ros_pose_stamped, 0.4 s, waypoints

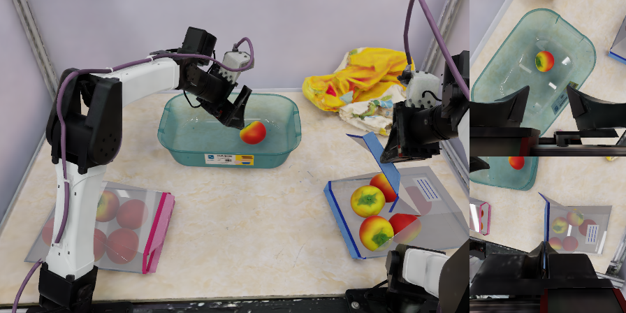R 200 -294 222, 61 27 -75, 13 -96 -25, 4. L 451 -5 142, 38 -64 -67, -85 -52 2, 86. Camera -332 30 750, 72 -4 -69, -6 -100 0
right_pose: {position: {x: 0.2004, y: -0.2936, z: 0.2224}, orientation: {x: -0.934, y: -0.020, z: -0.328, w: 0.138}}
right_gripper: {position: 0.0043}
left_pose: {position: {x: 0.4508, y: -0.0054, z: 0.1416}, orientation: {x: 0.799, y: -0.442, z: 0.350, w: 0.207}}
left_gripper: {position: 0.0857}

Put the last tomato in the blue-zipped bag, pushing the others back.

right_pose: {position: {x: 0.1990, y: -0.2948, z: 0.2201}, orientation: {x: -0.935, y: -0.022, z: -0.328, w: 0.136}}
right_gripper: {position: 0.0000}
left_pose: {position: {x: 0.4584, y: 0.0047, z: 0.1199}, orientation: {x: 0.799, y: -0.451, z: 0.342, w: 0.202}}
left_gripper: {position: 0.0866}
